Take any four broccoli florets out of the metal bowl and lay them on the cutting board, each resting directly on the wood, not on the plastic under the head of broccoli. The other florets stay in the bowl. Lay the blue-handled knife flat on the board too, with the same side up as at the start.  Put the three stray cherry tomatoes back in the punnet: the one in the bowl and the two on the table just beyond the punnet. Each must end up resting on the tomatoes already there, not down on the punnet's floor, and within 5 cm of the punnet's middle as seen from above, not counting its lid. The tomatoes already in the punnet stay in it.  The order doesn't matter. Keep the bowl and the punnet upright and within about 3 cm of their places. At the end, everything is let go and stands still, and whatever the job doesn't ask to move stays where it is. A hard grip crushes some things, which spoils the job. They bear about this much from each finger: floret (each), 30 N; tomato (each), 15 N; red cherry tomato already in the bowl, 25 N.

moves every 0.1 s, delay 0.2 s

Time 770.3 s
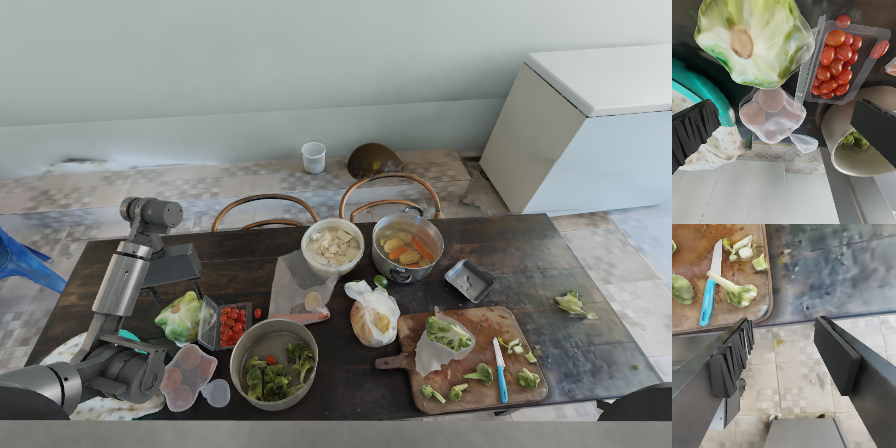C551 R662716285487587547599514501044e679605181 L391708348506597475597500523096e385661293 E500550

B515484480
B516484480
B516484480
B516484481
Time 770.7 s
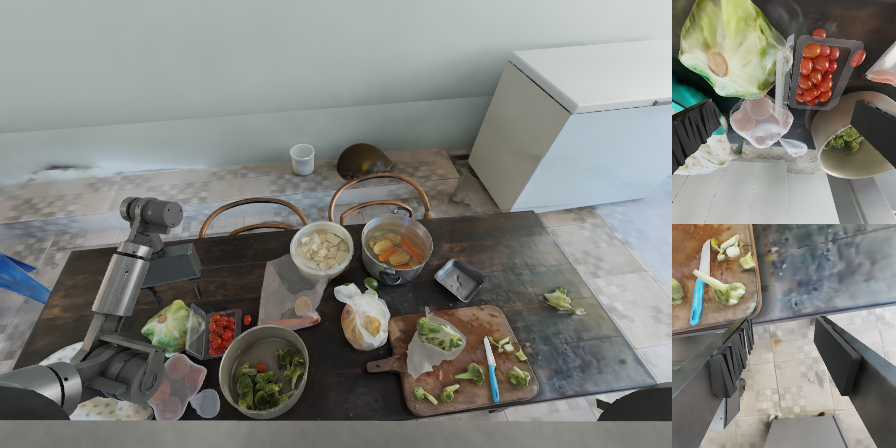C550 R666717290487587547599514501044e683606187 L395709352506597475597500523096e390663297 E500550

B516484481
B515483481
B515483480
B515483480
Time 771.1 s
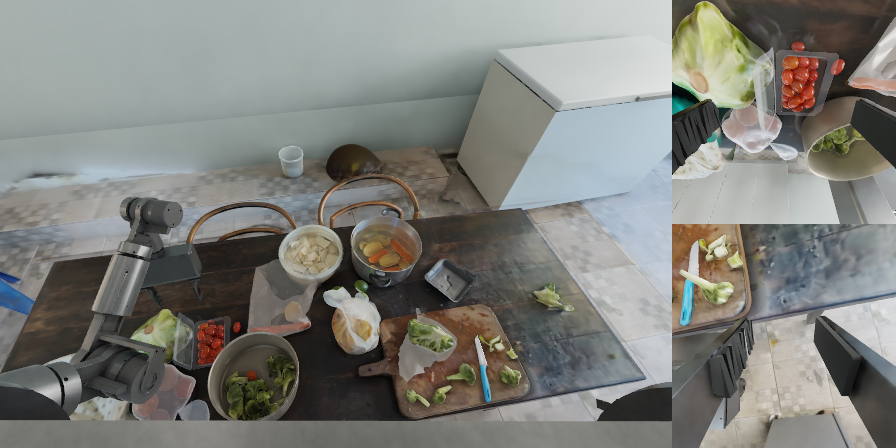C550 R667718295487587547599514502044e684607191 L395709356506597475597500523096e390663301 E500550

B516484480
B512488485
B509491490
B506495494
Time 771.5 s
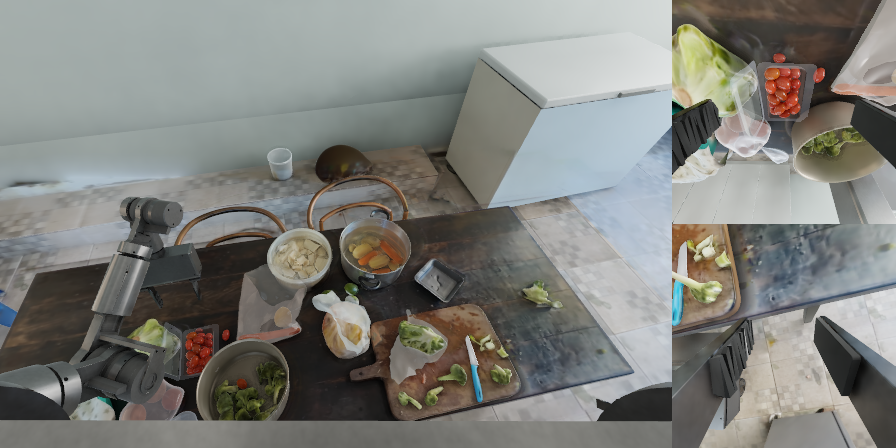C550 R660713287487587547599514501044e676602184 L388705351505597475598500522096e383658294 E500550

hold
hold
hold
hold
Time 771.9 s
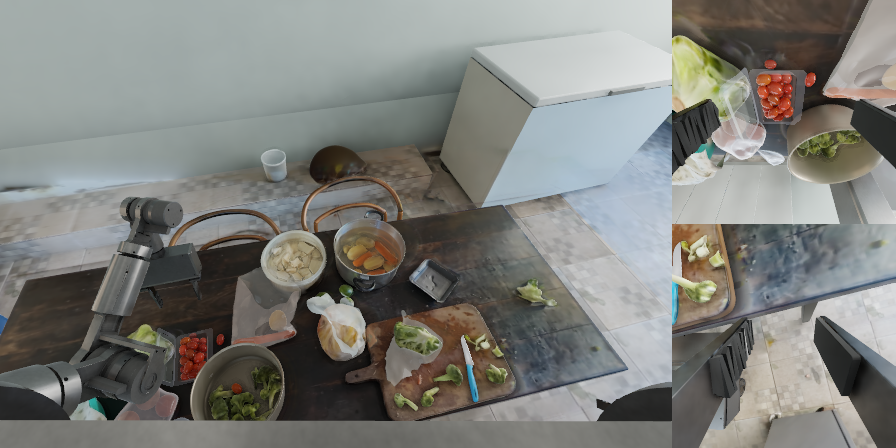C550 R665716295486587547599514503044e685605192 L393708351506597475597500525096e389661295 E500550

hold
L497513500497500499460
L493527499493501498460
L488545499489501497465
L485558500486501497476
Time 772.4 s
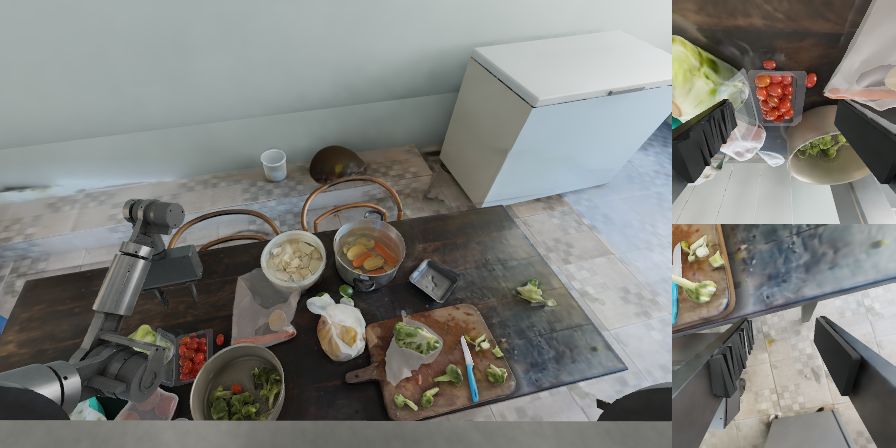C550 R665716295486587547599514504044e685605192 L391714351508595470597500524061e387660298 E500550

L486556498487501497491
L489552496489501498500
L494538495494500499500
L498524496
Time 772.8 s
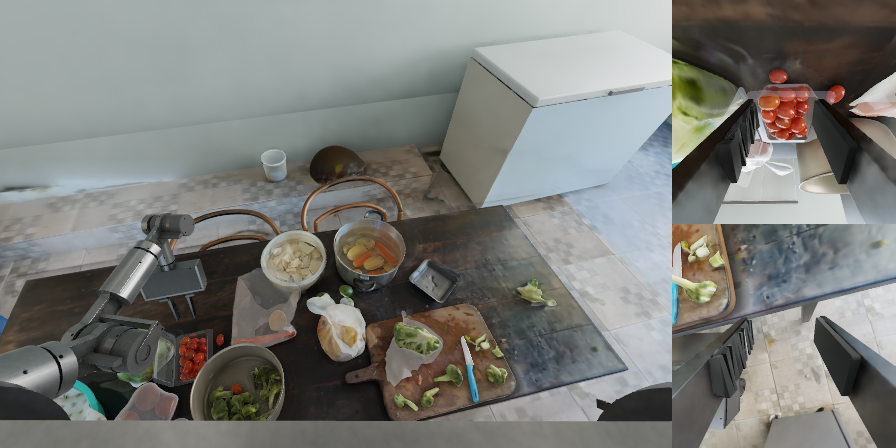C550 R665716295486587547599514504044e685605192 L386739350511587453597500523038e382657305 E500550

L500512497
hold
hold
hold
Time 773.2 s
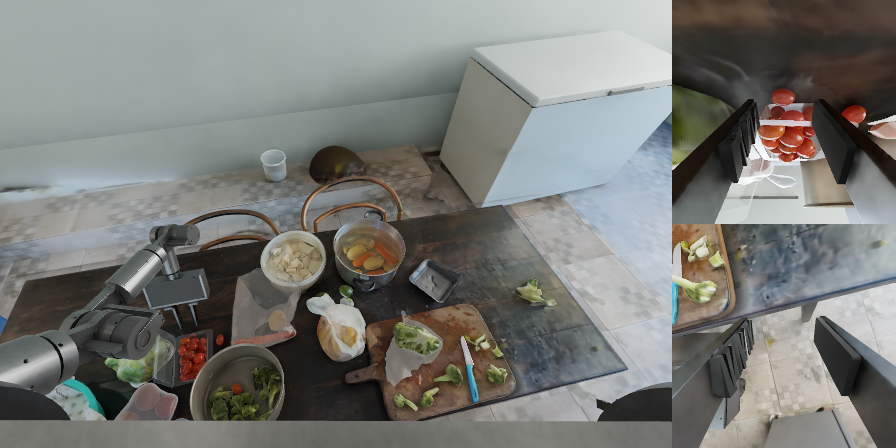C550 R665716295486587547599514504044e685605192 L386745349512587452597500523038e381655309 E500550

L500507496
L501515491
L502519487
L502520486
L502514487
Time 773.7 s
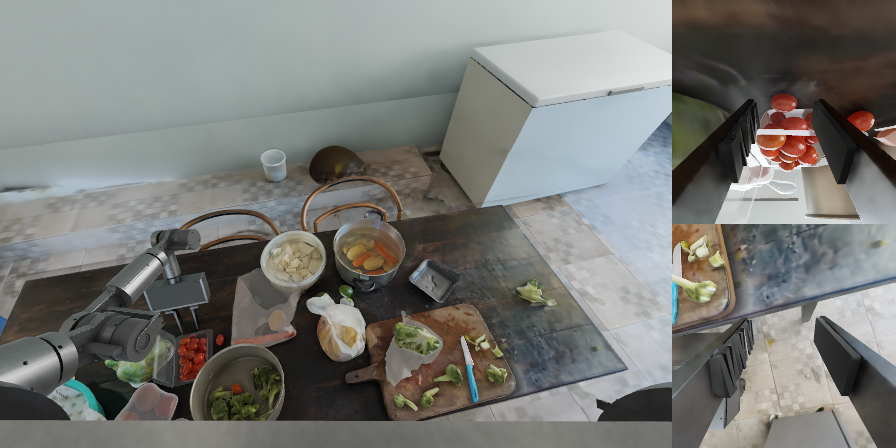C550 R665716295486587547599514504044e685605192 L386751346512587452597500523038e381655308 E500550

L502508489
L501503494500501500495
L500500498500501500495
L500500500500500500495
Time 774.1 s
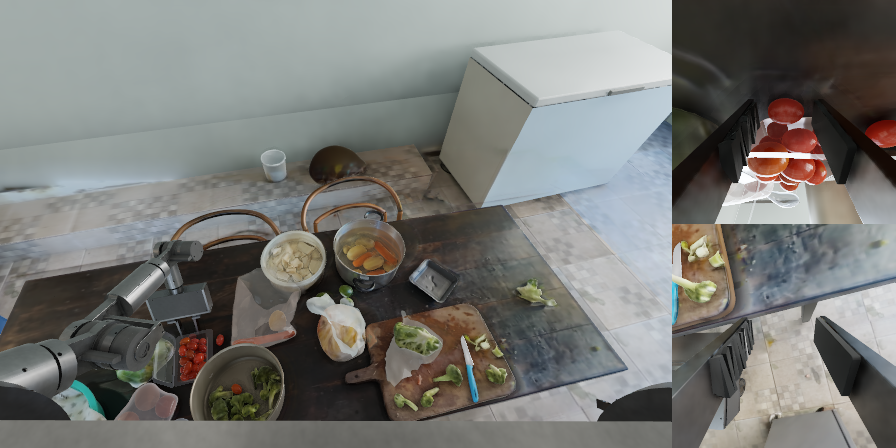C550 R665716295486587547599514504044e685605192 L387755342512587452597500523036e381657305 E500550

L500500500500500500495
L500499500500500500495
L500499500500500500495
L500500500500500500495
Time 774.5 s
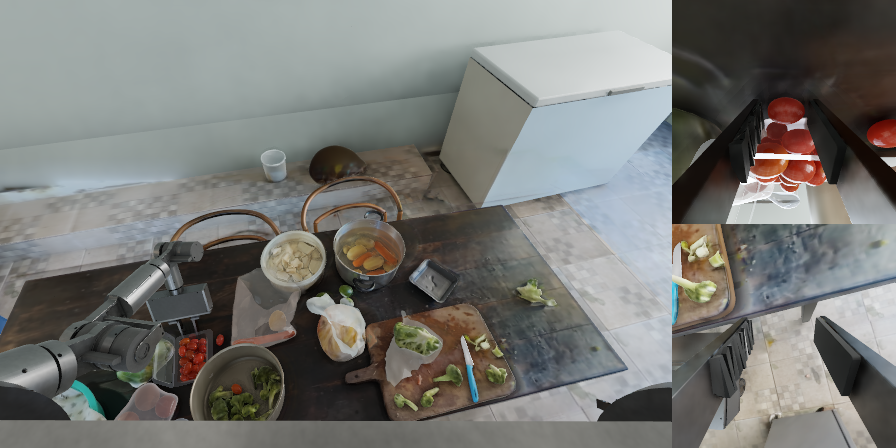C550 R665716295486587547599514504044e685605192 L387755342512587452597500522030e381657305 E500550

L500500500500500500495
L500499500500500500495
L500499500500500500495
L500500500500500500495
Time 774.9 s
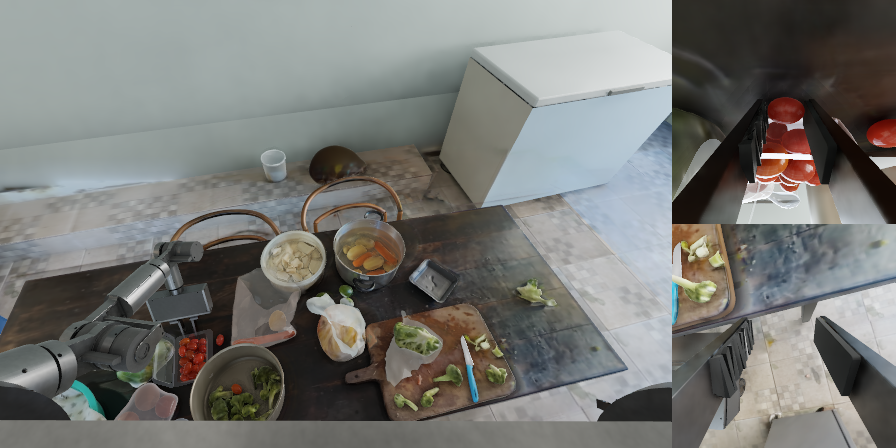C550 R665716295486587547599514504044e685605192 L387755342512587452597500522024e381657305 E500550

hold
hold
hold
L498487508500500500495
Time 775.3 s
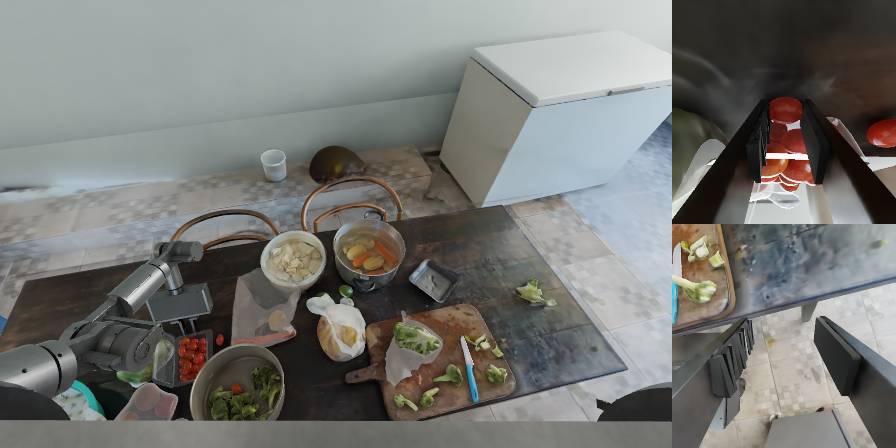C550 R665716295486587547599514504044e685605192 L387755342512587452597500522020e381657305 E500550

L496474516499500501495
L500459508502501501495
L503446497505503500495
L509470477516514499495
L513493465526523499509
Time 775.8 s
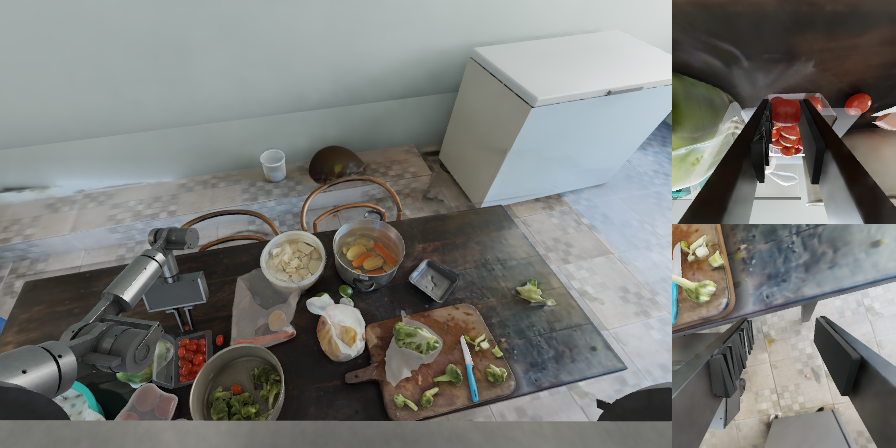C550 R665716295486587547599514504044e685605192 L387737344510588453598500520018e381660295 E500550

L515503454525523499500
L515506453523521499500
L511505462517516500500
L508504472511511500500
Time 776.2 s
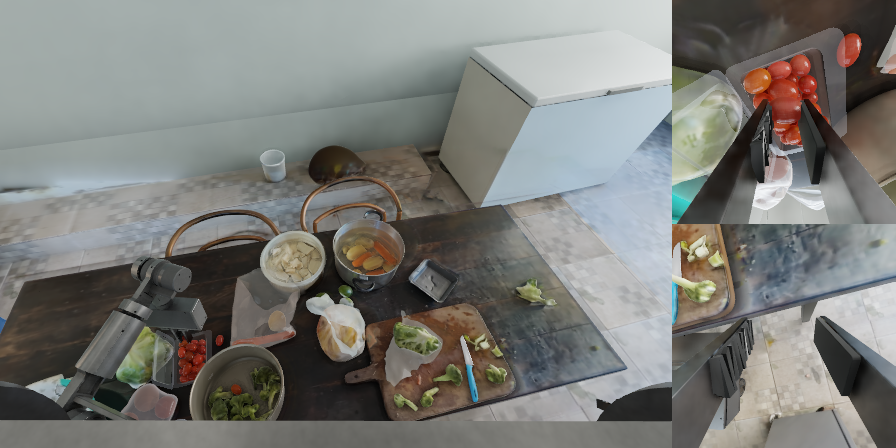C550 R665716295486587547599514504044e685605192 L393736329501600490599498486018e380668263 E500550

L504502486505506500500
L501501494
hold
hold
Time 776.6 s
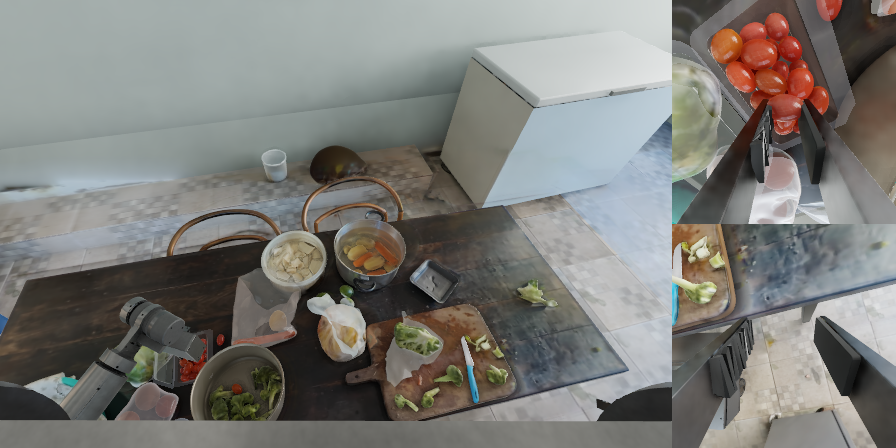C550 R665716295486587547599514504044e685605192 L395737322500600500597500476018e377668244 E500550

hold
L500508498
L501518496501499500500
L500517496
L500512497
L500505500499500500514
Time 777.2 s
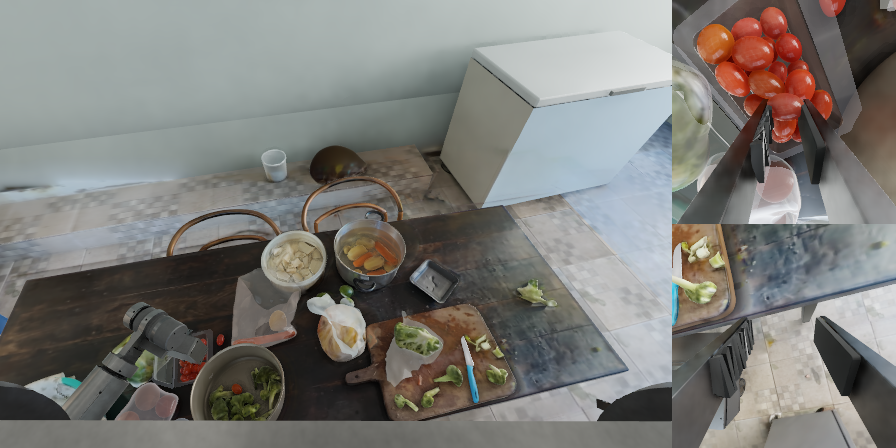C550 R665716295486587547599514504044e685605192 L396743321500600501597500476018e377668243 E500550

L500501500499500500511
L502487503
L503475504
L508480511500513498513
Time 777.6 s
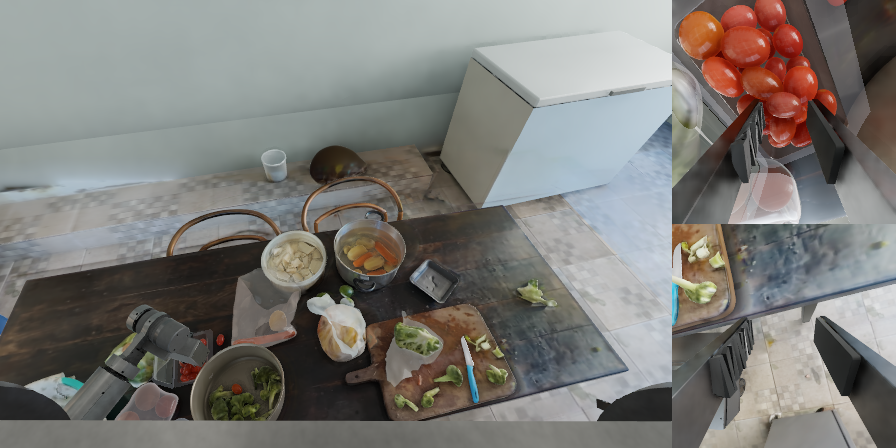C550 R665716295486587547599514504044e685605192 L395742321500600499597500477030e376668245 E500550

L511488517498526497513
L513495523498532498500
L516499527498535497500
L517501528497535497500
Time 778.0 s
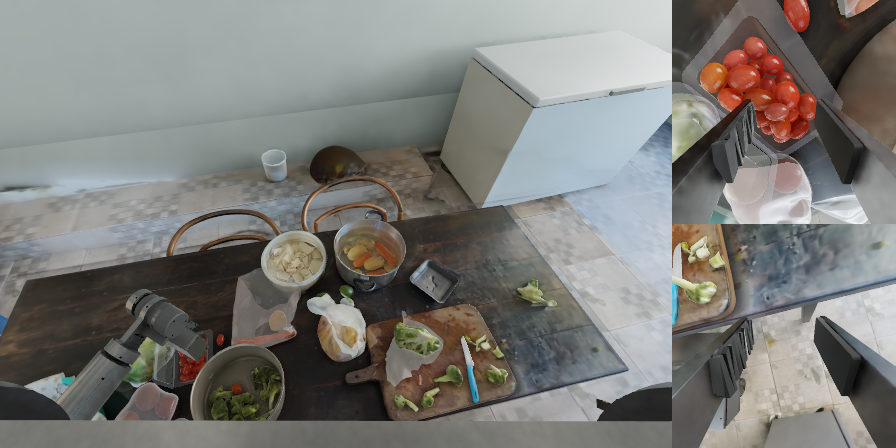C550 R665716295486587547599514504044e685605192 L401737328503600497584496446042e374668255 E500550

L517501529497535497500
L514505524498531497500
L510508519498527498500
L506514511499514499500
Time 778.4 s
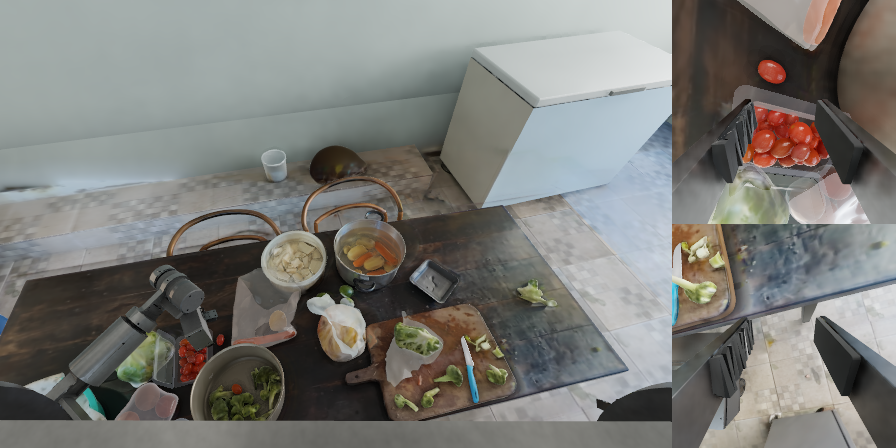C550 R666716294486587547599514503044e685605191 L408738339505599490545489411042e371667272 E500550

L504518506
L502511501
hold
hold
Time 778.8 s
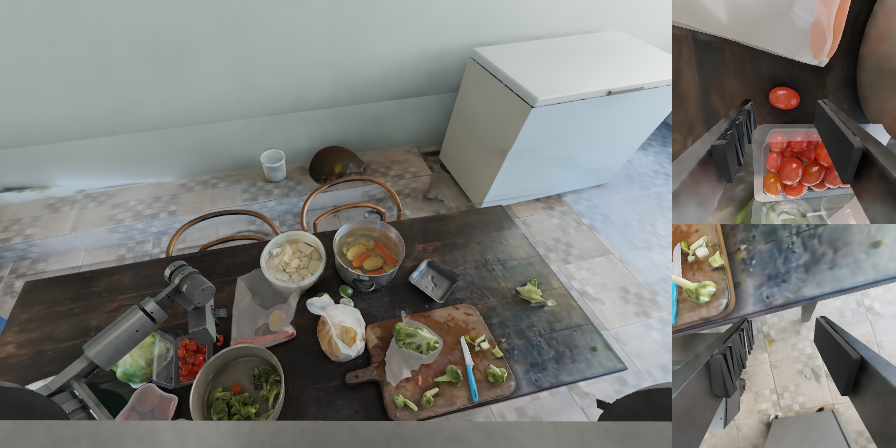C550 R665716295486587547599514504044e685605192 L410744341504599489534488407042e371666278 E500550

hold
L499509499
L499518498
L499519496
L500518496
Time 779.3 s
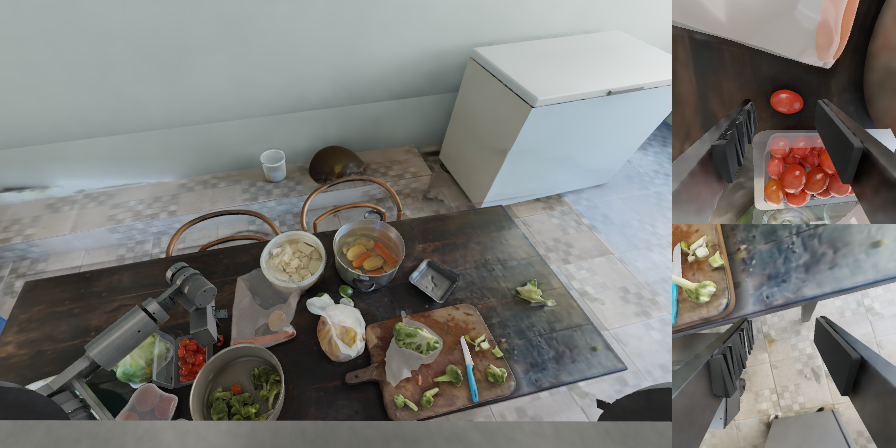C550 R665716295486587547599514504044e685605192 L410748342504599489534488407042e372666278 E500550

L500515497
L500512498
L500506499499501500495
L500501499499501500495
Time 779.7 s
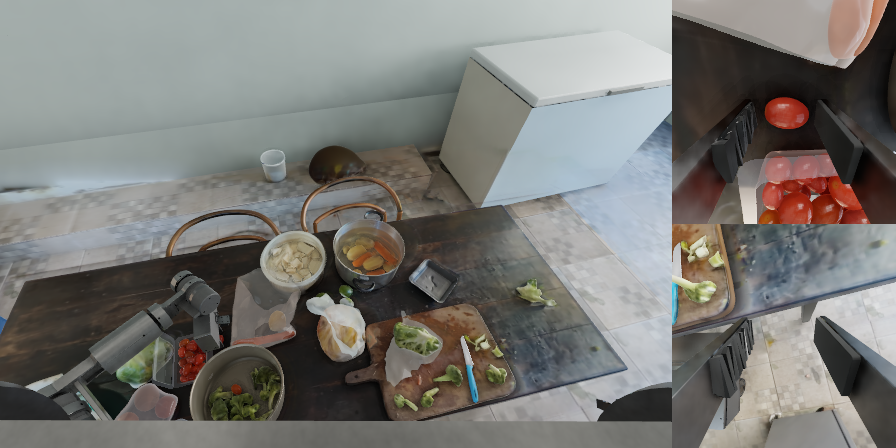C550 R665716295486587547599514504044e685605192 L410755340504599489534488407042e372666277 E500550

L500500500500500500495
L500500500500500500495
L500499500500500500495
L500499500500500500495
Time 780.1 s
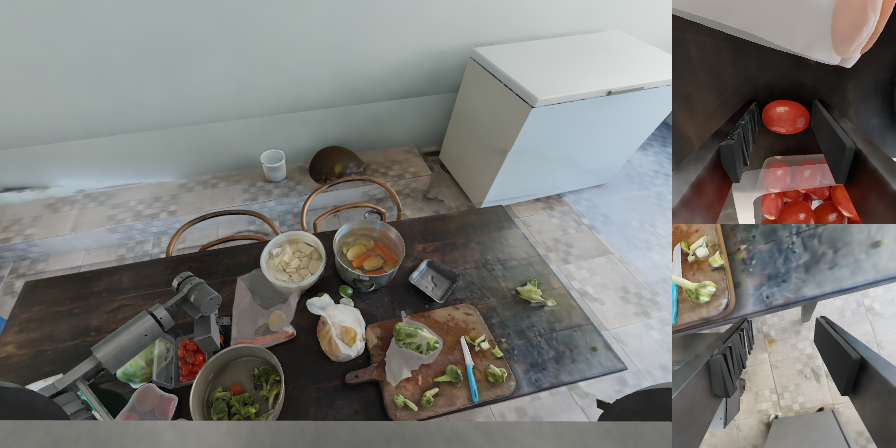C550 R665716295486587547599514504044e685605192 L410755340504599488533487406036e373666277 E500550

L500500500500500500495
L500500500500500500495
L500499500500500500495
hold
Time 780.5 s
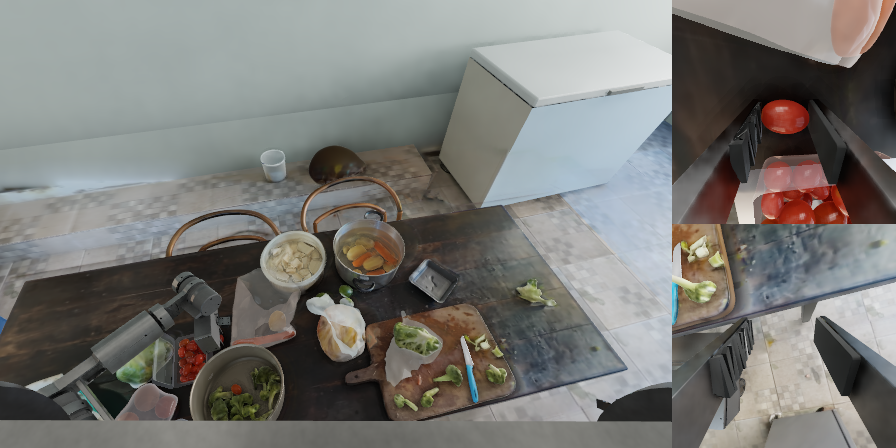C550 R665716295486587547599514504044e685605192 L410755340504599488533487406030e373666277 E500550

hold
hold
L503488502500500501495
L505477504501500501495
L501461501501500500495
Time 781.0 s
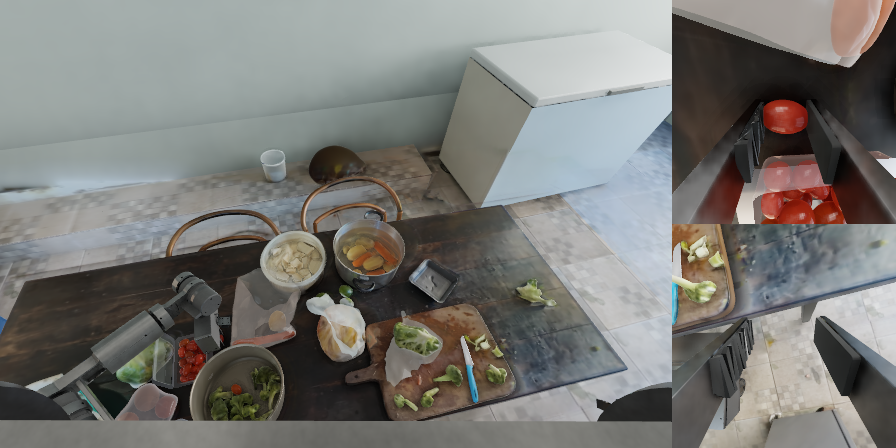C550 R665716295486587547599514504044e685605192 L410754340504599488533487406027e372666277 E500550

L494448496500500500495
L492466496501485500495
L493488495502470501509
L494496493501467502500
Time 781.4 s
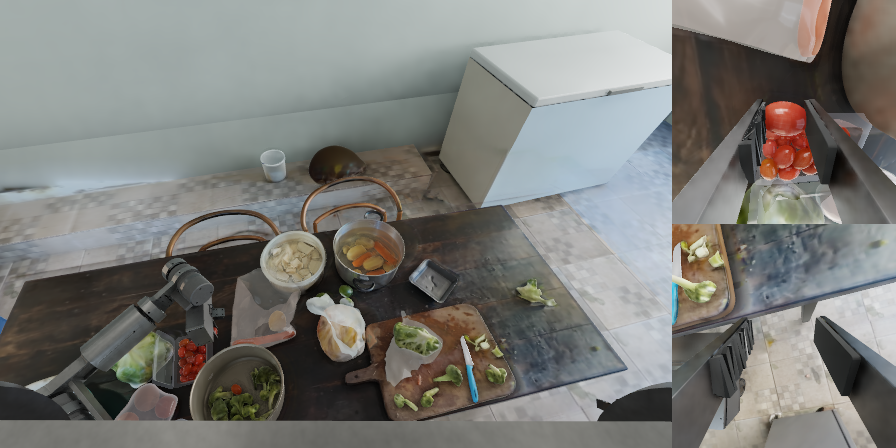C550 R665716295486587547599514504044e685605192 L409737340504599490542489410025e372667275 E500550

L495497493501466503500
L495498493501465503500
L495500493501465502500
L494501492501465502500
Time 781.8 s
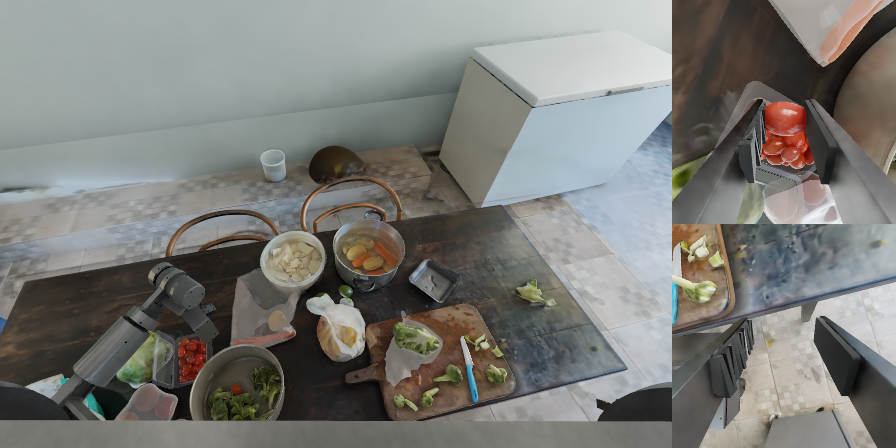C550 R665716295486587547599514504044e685605192 L406735337504600494583494444026e377668266 E500550

L493501491501465502500
L493502491501465502500
L492503490501466502500
L493503491501469502500
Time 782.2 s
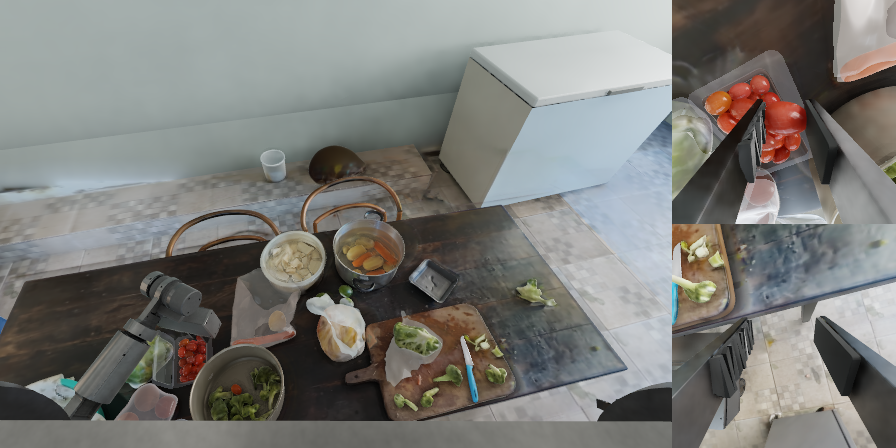C550 R665716295486587547599514504044e685605192 L402736334502600498600498496026e385669258 E500550

L494503492501472502500
L496502494501480501500
L498501496500486500500
L499500498500493500500
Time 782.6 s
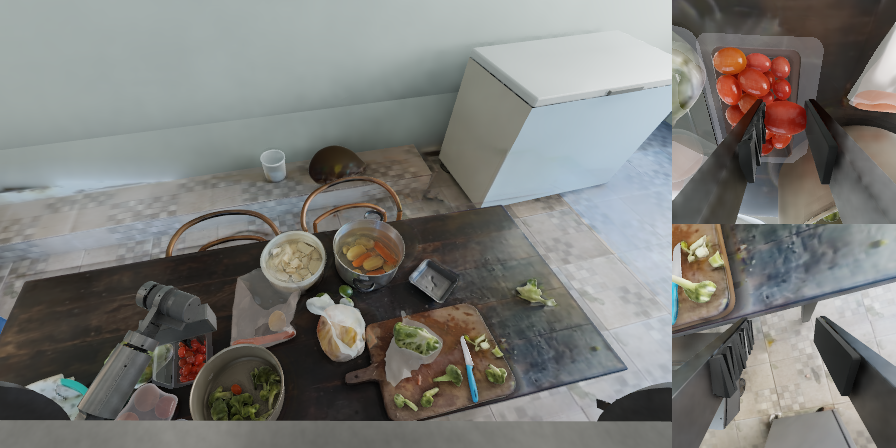C550 R665716295486587547599514504044e685605192 L399737331500600500593500536026e391668252 E500550

hold
hold
hold
L500509499
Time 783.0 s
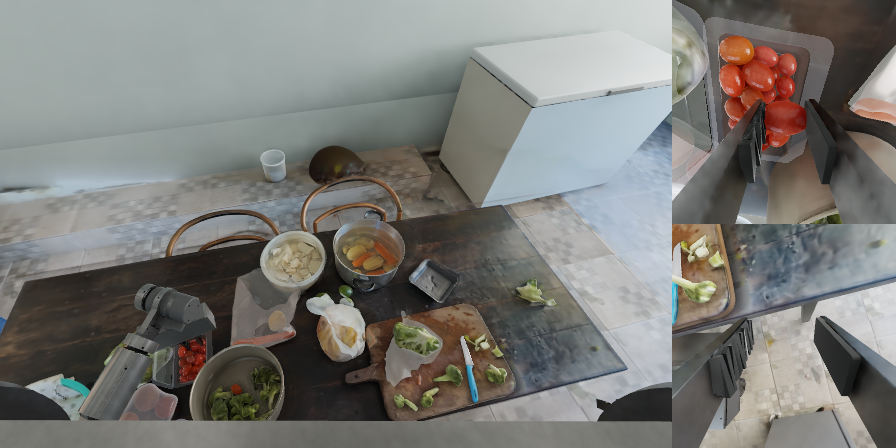C550 R665716295486587547599514504044e685605192 L399737331500600500591500542026e393668251 E500550

L500518499500499500500
L499516498
L499512499
L499506500500500500514
L500501500500500500513
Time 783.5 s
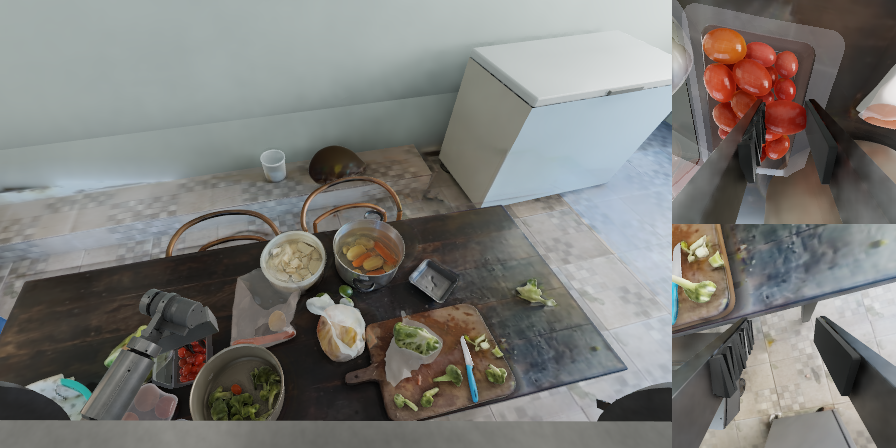C550 R665716295486587547599514504044e685605192 L399744330500600500591500542026e393668250 E500550

L501487499
L502473498e498500501
L514463491500507502500e500499498
L523457483499515504500
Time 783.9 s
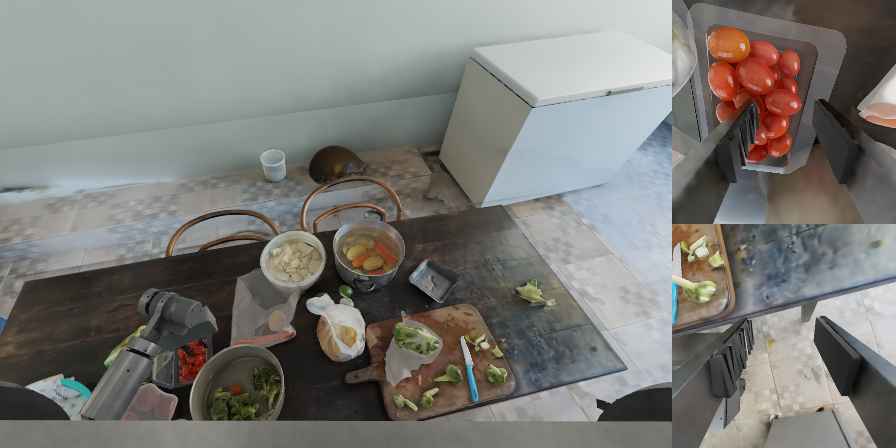C550 R665716295486587547599514504044e685605192 L400739330500600500591500542039e393668249 E500550

L536465474499519505500
L545473468500521505500
L550485463499522505500
L552495461499522505500e506495484
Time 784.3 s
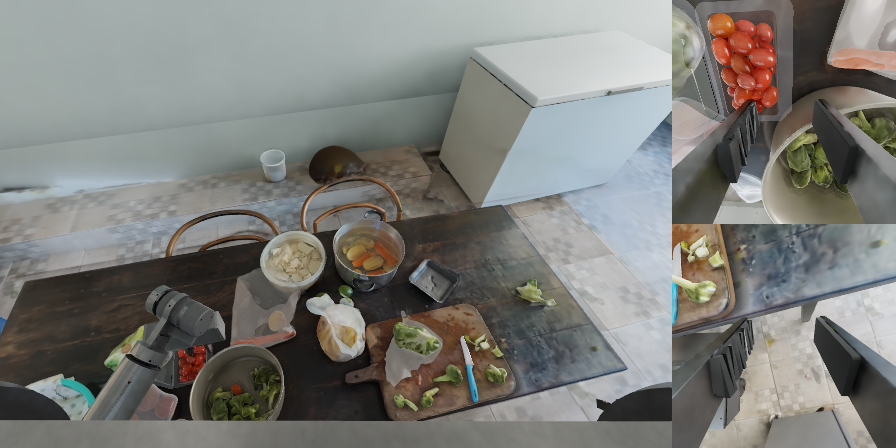C550 R665716295486587547599514504044e685605192 L414723319492600500598508516039e396667246 E500550

L540513468499518504500e495498489
L526527476500514503500
L510536487500507502500
L498542496
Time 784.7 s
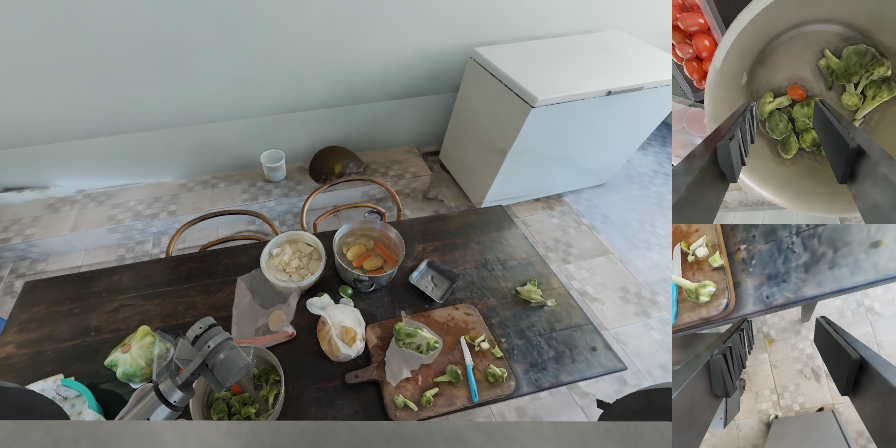C550 R665716295486587547599514504044e685605192 L432728307487599502598513489039e397665240 E500550

L494534499e485503506
L495524499e487503507
L497512501
L499502500
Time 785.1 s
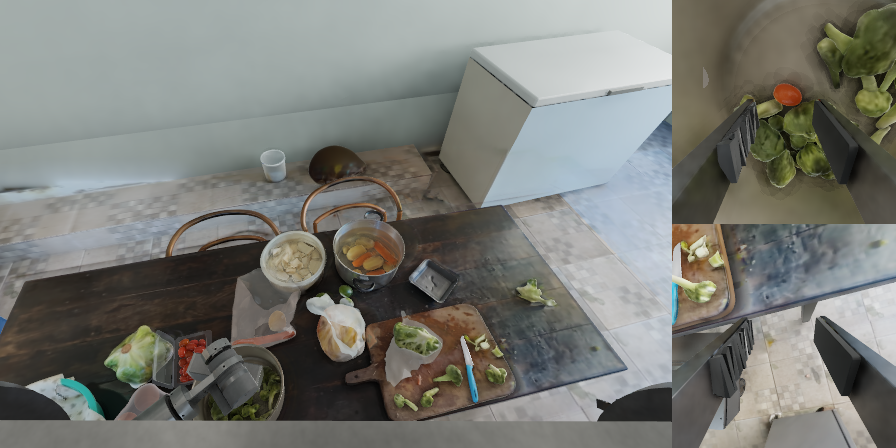C550 R665716295486587547599514504044e685605192 L431743305486599502598514488039e393666240 E500550

hold
hold
L499509501
L499517502
L499518501
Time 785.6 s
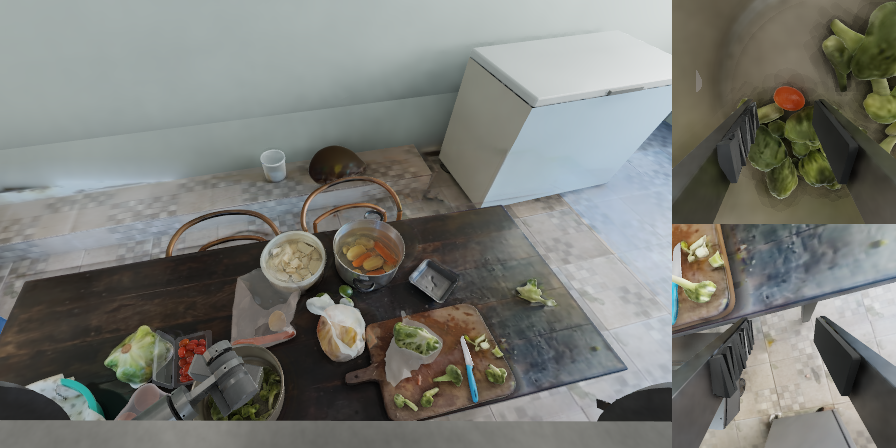C550 R665716295486587547599514504044e685605192 L431745306486599502598514488039e392666241 E500550

L499518501
L498515501
L498511501
L499505500500499500495
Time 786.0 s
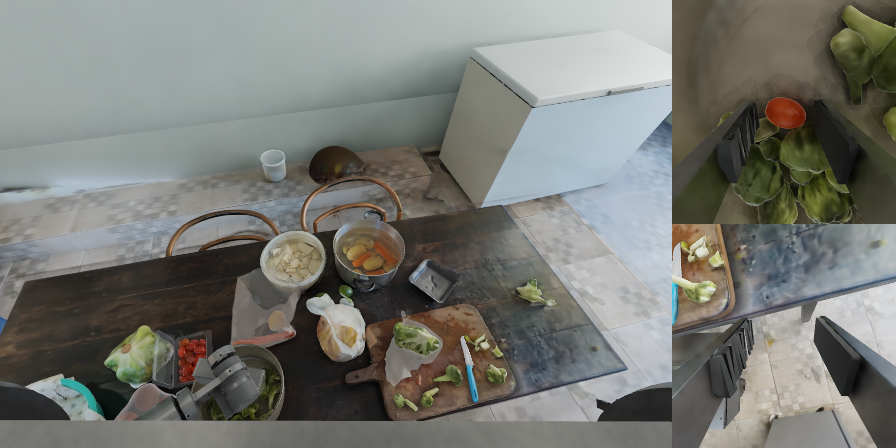C550 R665716295486587547599514504044e685605192 L431753306486599502598514488039e392667242 E500550

L500501500500499500495
L500500500500500500493e496501505
L500499500500500500493e495501505
L499499501500500500493
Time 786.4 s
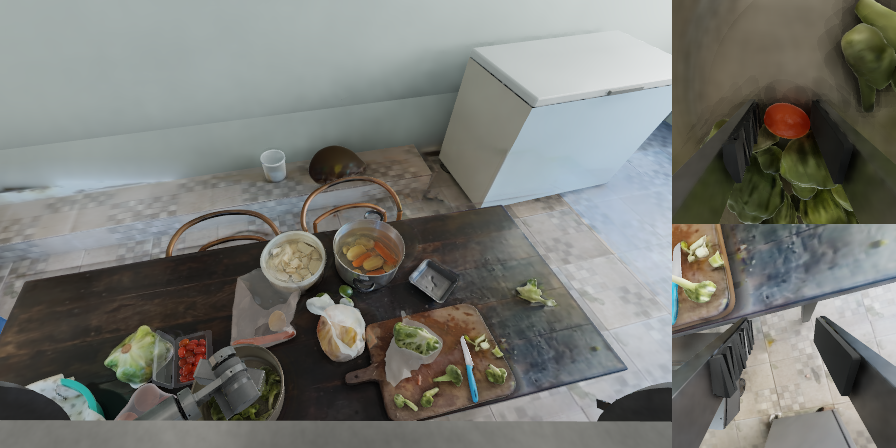C550 R665716295486587547599514504044e685605192 L430754306486599502598514488032e391667243 E500550

L500500500500500500494
hold
hold
hold
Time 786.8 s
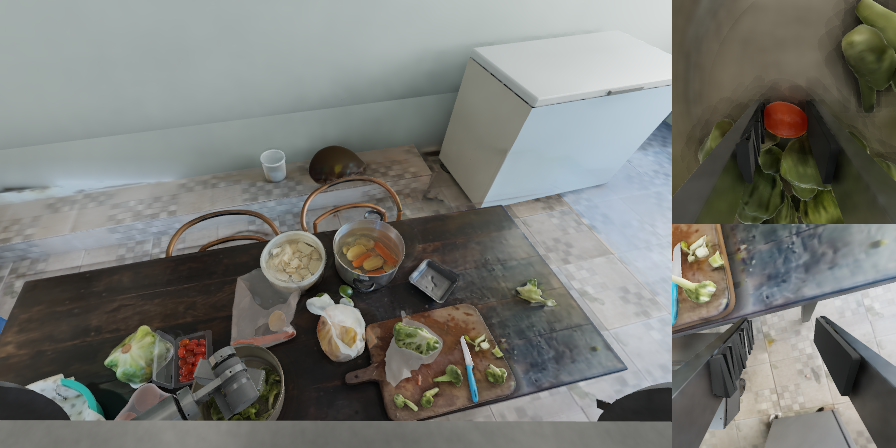C550 R665716295486587547599514504044e685605192 L430754306486599502598514488027e390667243 E500550

hold
hold
L500488500500500500495
L501477500500500500495
L501470500500501500495
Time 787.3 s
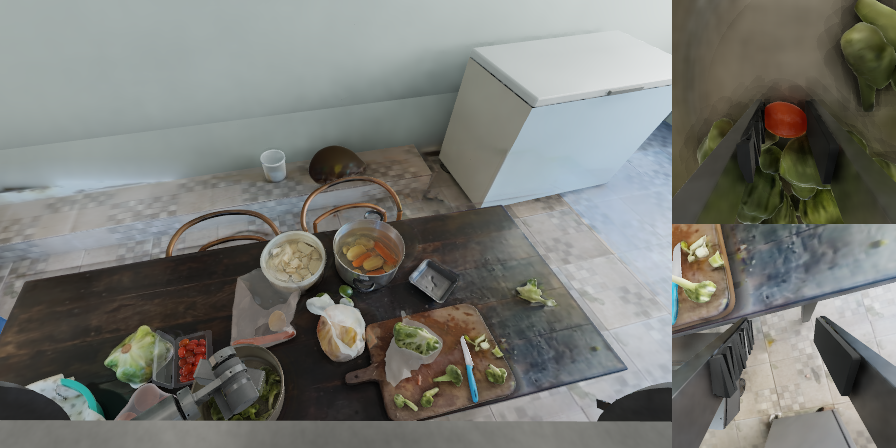C550 R665716295486587547599514504044e685605192 L430752306486599502598514489025e390667243 E500550

L501466500500501500495
L499455502500500499495
L497444503500500499509
L480455515500499497500
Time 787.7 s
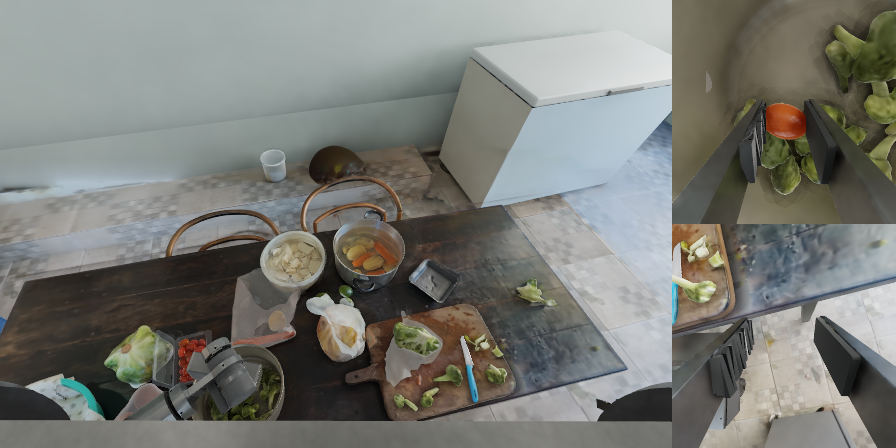C550 R665716295486587547599514504044e685605192 L430736306486599501598514488025e390667243 E500550

L464469527500498495500
L453485533500497494500
L450497536500496494500
L452505534499496494500
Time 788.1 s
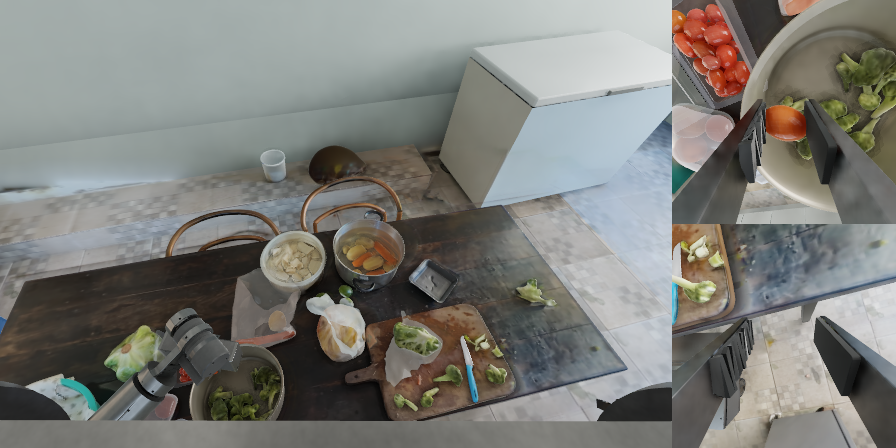C550 R665716295486587547599514504044e685605192 L416722315493600500599507490025e385668247 E500550

L456510531499497494500
L467521522500498497500
L478531514
L487528506
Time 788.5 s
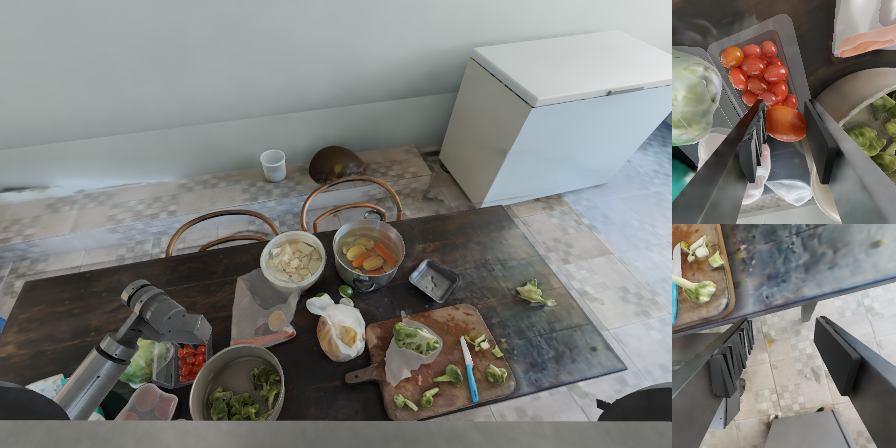C550 R665716295486587547599514504044e685605192 L399728328501600500600499495025e374669253 E500550

L492521503
L497511501
L499502500
hold
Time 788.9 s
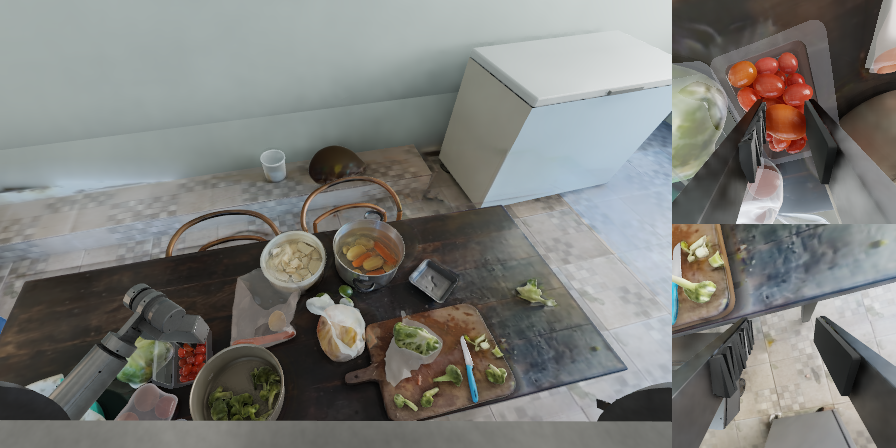C550 R665716295486587547599514504044e685605192 L395737330500600500600500495025e371668254 E500550

hold
L499510499
L499519499
L499517498
L499512499
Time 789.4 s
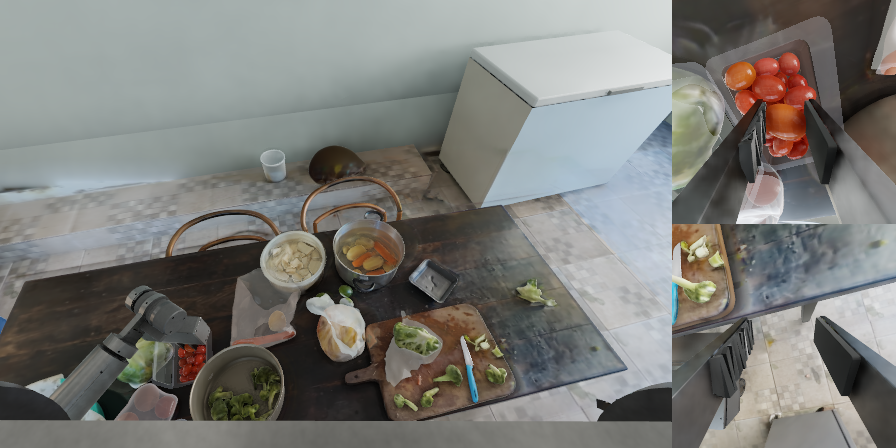C550 R665716295486587547599514504044e685605192 L395741330500600500600500495025e371668253 E500550

L499506499500500501514
L500501499500500501510
L500489500
L500478500
